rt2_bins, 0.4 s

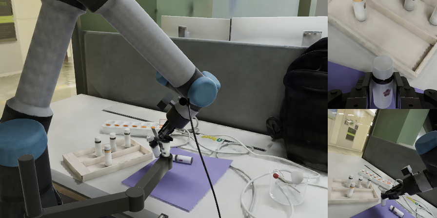R 465 -47 102, -15 60 -79, 96 27 3, 21. Camera -352 -606 566, 79 51 -33, 54 -84 0

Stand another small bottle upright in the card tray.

0 121 166 132 165 142 123 255
